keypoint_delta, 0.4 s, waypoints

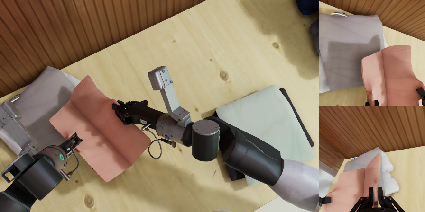R -104 943 349, -80 40 44, 60 52 62, 10. L -210 939 249, 8 89 46, 72 -37 59, 10. Camera 1092, 0 94 35, 100 0 0

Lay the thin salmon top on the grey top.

R379512541513517509503504498 L389515549480513481493502491
